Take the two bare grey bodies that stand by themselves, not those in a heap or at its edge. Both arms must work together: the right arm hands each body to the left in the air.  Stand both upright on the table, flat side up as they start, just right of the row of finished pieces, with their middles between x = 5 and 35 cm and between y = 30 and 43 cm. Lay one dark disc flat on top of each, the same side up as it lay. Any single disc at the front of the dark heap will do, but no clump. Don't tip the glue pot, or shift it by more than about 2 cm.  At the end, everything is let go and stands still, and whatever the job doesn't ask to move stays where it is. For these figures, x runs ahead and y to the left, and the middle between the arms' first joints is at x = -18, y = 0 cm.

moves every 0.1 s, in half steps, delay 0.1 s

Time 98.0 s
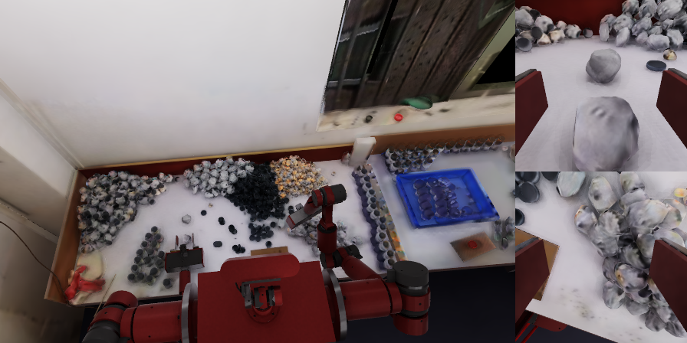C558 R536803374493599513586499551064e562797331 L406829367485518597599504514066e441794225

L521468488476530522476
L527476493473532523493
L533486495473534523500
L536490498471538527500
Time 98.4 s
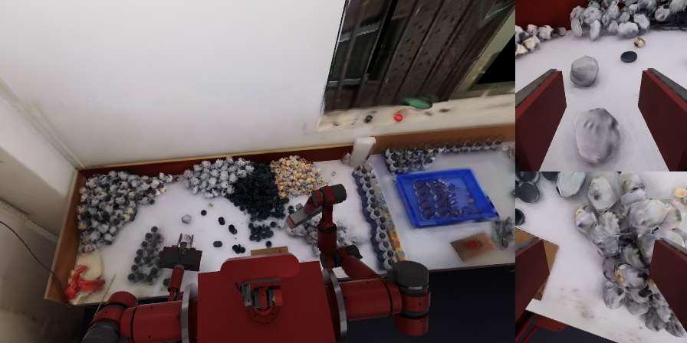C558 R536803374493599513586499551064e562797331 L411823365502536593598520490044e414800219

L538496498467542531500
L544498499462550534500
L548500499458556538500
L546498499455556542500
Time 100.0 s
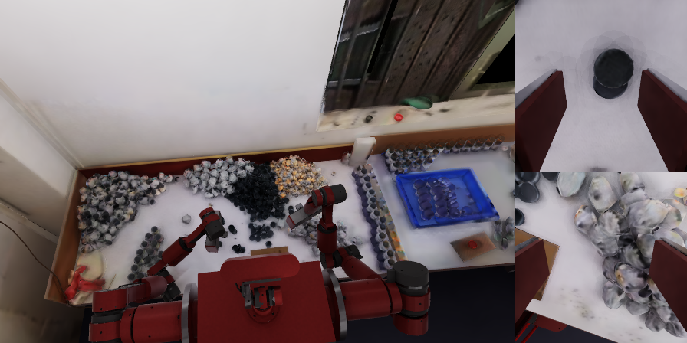C558 R536803374493599513586499551064e562797331 L443834363500600500496500400043e394800317

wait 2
L505518490500514500500
L508536483500526500500
L503538488500516500500
L500532496e511518471
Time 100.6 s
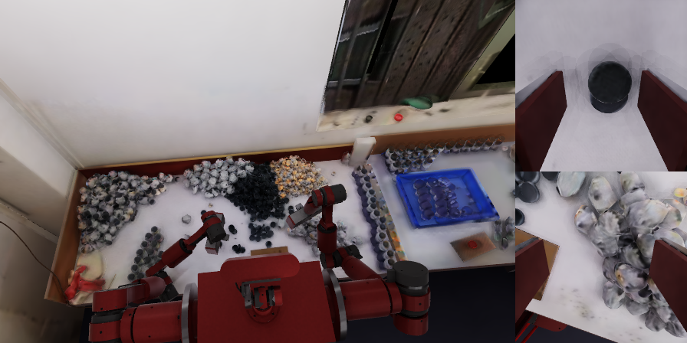C558 R536803374493599513586499551064e562797331 L445838361501600501485501401043e393801316

L498518498500500500460e521516472
L502506496500500500460
L500502500500500500474
L500500500500500500474
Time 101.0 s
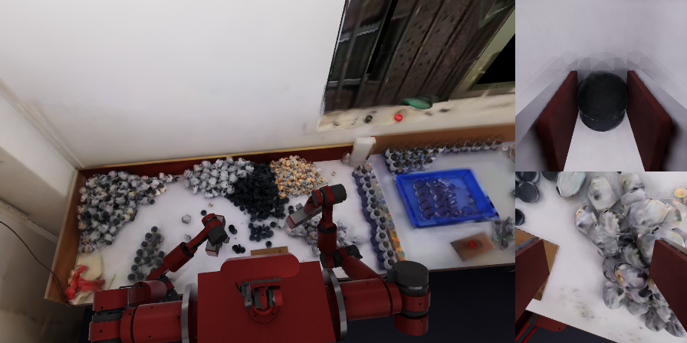C558 R536803374493599513586499551064e562797331 L445841361501600501484501401027e394803313

L500500500500500500474
hold
L500480500
L500460500
L490442499500488500490
L478428502500478500490e535496508
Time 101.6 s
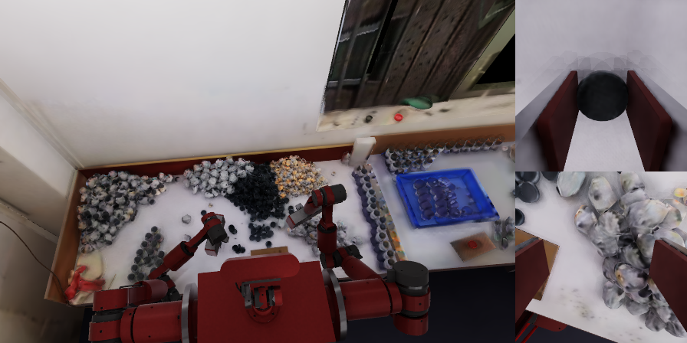C558 R536803374493599513586499551064e562797331 L444836360500600500486500401027e396803313

L452450501500462500490e521504490
L430474499500446498490
L406492498500430500490
L394500499500416500490
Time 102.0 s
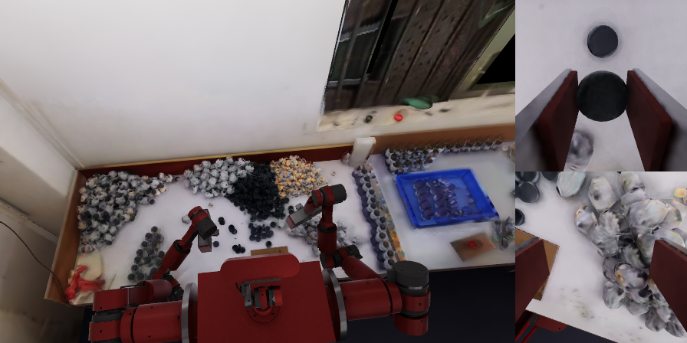C558 R536803374493599513586499551064e562797331 L432826361501600500519500402027e399803312

L390504496500418500490
L390504496500424500490
L418502499500452500490
L446502500500476500490
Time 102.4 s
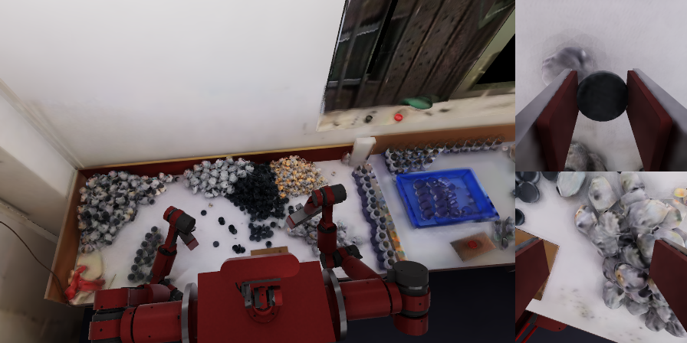C558 R536803374493599513586499551064e562797331 L409827361500600501569500428027e395806305

L474502499500488500490
L492500499
hold
hold
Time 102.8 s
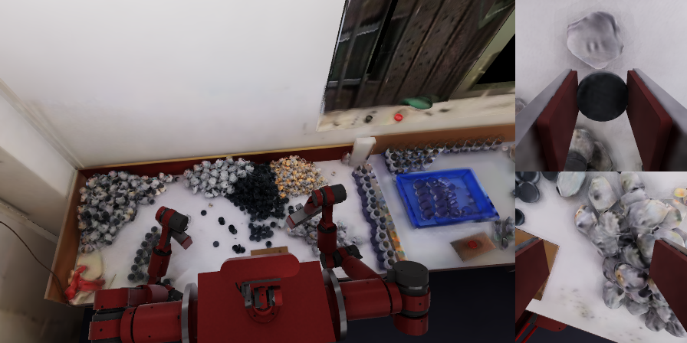C558 R536803374493599513586499551064e562797331 L404827360500600501575501434027e393806304

L507506513
L514510524
L515518526
L513526526
L507524513
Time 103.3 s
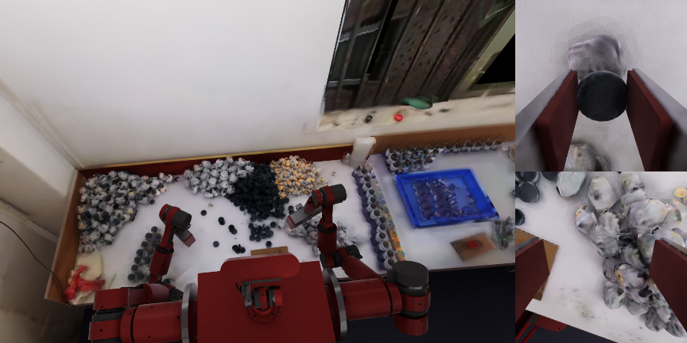C558 R536803374493599513586499551064e562797331 L406831364500600500575500434027e394806305

L502520504
L502512500500500500516
L500504500500500500516
L500502500500500500508
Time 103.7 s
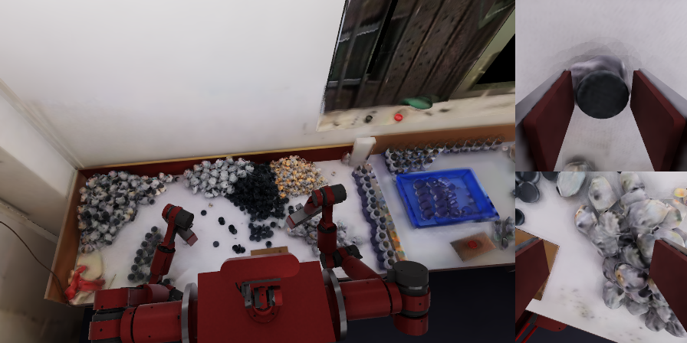C558 R536803374493599513586499551064e562797331 L407833366501600501575500434039e394806304

hold
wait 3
L500482500
L502466500
L516464498500498500500
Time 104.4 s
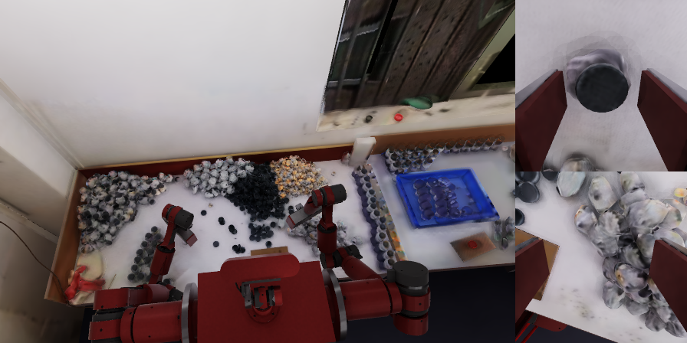C558 R536803374493599513586499551064e562797331 L407832365500600500575500434043e395806305

L531466495500496500500
L559480492500490500500
L584496489500484500500
L600500487500482500500
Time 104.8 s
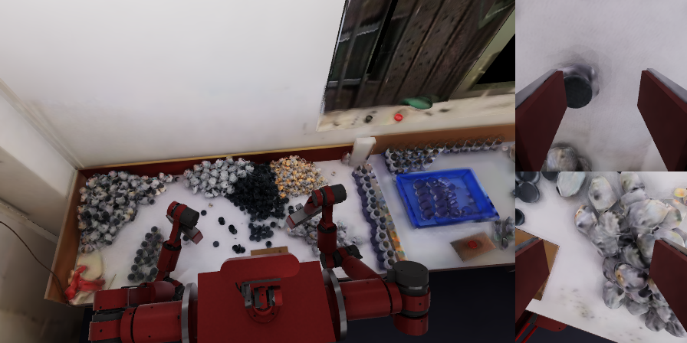C558 R536803374493599513586499551064e562797331 L416826365500600501579500439043e403805308

L606502483500480500500
L588516487500484498500
L569528491500490498500
L543534496500494500500
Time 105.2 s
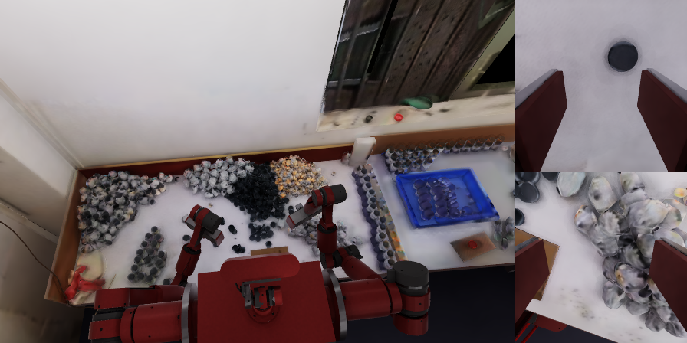C558 R536803374493599513586499551064e562797331 L436828362501600501586500450043e418804305

L528534499
L512520499
L502506498
hold
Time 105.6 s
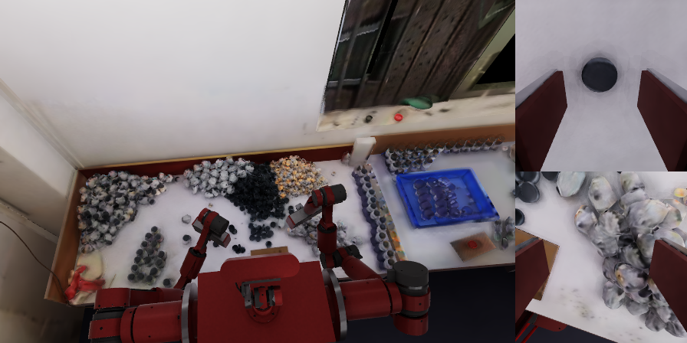C558 R536803374493599513586499551064e562797331 L441834362501600500587500451043e420805301

hold
L498512500
L496526498
L494534495
L494538495
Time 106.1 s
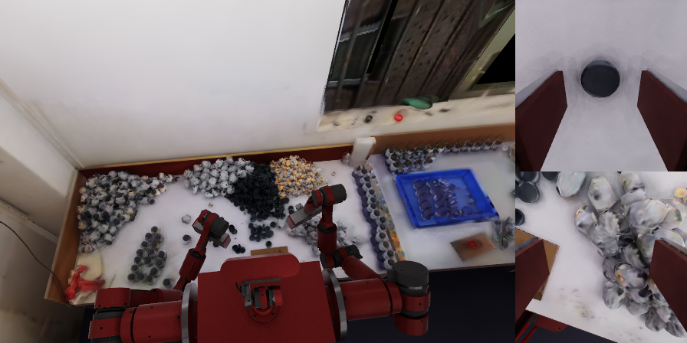C558 R536803374493599513586499551064e562797331 L441837362501600501587500451043e419806300

L496530498
L498524498
L500512500500500500460
L500504500500500500460
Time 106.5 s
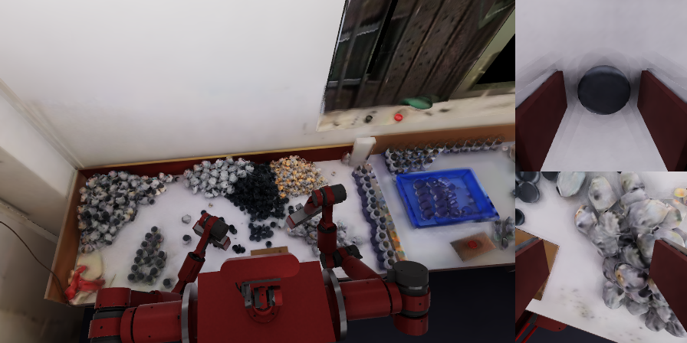C558 R536803374493599513586499551064e562797331 L440842361501600501587500451035e417808297

L500502500500500500473
L500500500500500500473
L500500500500500500473
hold
L500478500
L500458500
L492438503500496500490
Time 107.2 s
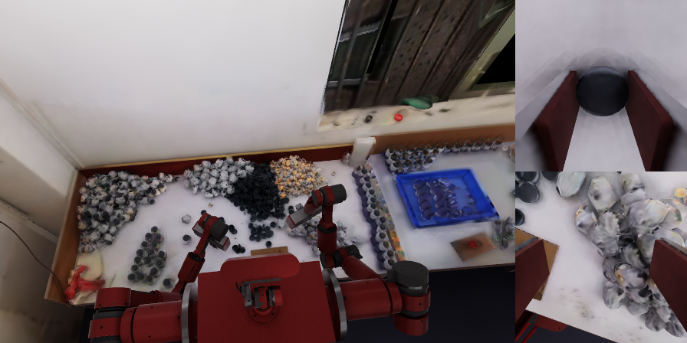C558 R536803374493599513586499551064e562797331 L440841360500600500587500451028e417807298

L485422510500492500490
L463442528500488500490
L441468544500484500490
L415488559500476500490
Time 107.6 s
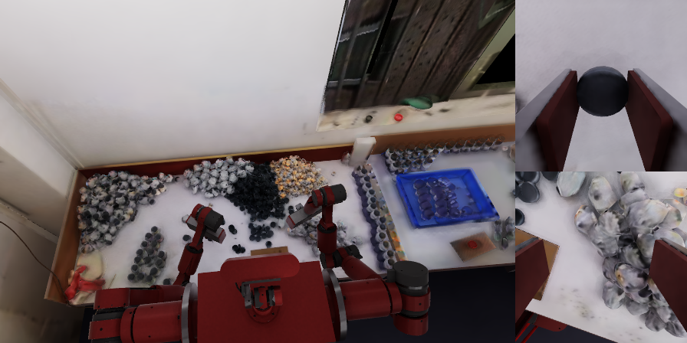C558 R536803374493599513586499551064e562797331 L434828365501600500591500458028e419803306

L396496571500470500490
L396500571502472500490
L396500571502474500490
L426500550500484500490
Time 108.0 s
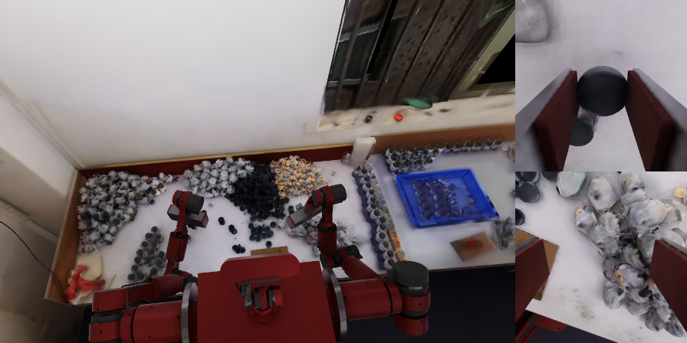C558 R536803374493599513586499551064e562797331 L413828379500600500597500477028e410800315

L450498537500492500490
L476498518
L494498503
hold
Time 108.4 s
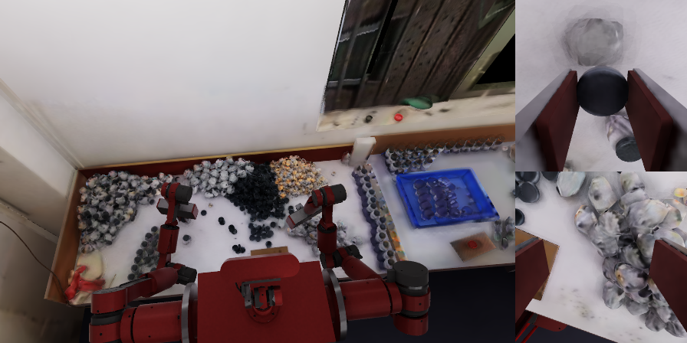C558 R536803374493599513586499551064e562797331 L403827385500600500599500483028e404797320

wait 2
L501506514
L499510526
L497518524
L498526522
